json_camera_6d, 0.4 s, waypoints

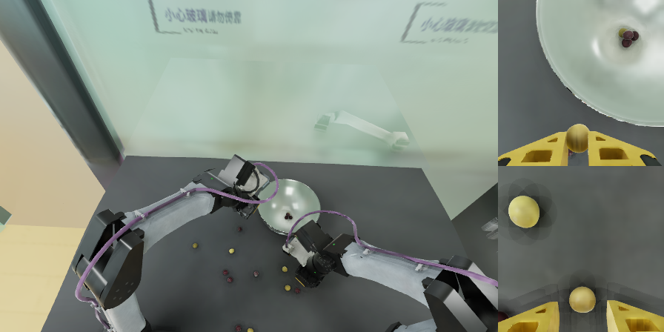R 171 323 787, -16 54 83, 67 -55 49, 23. L 6 115 803, 39 26 88, 71 52 -47, 7. Camera 826, 2 -65 -76
{"right": {"position": [0.171, 0.323, 0.787], "rotation": [-0.721, -0.636, 0.274, 0.674, -0.554, 0.488], "gripper": 0.023}, "left": {"position": [0.006, 0.115, 0.803], "rotation": [0.583, -0.813, -0.015, 0.715, 0.521, -0.466], "gripper": 0.007}}

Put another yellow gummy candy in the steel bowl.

{"right": {"position": [0.169, 0.331, 0.796], "rotation": [-0.716, -0.644, 0.268, 0.678, -0.552, 0.485], "gripper": 0.024}, "left": {"position": [0.122, 0.132, 0.889], "rotation": [0.526, -0.845, 0.101, 0.803, 0.454, -0.386], "gripper": 0.003}}
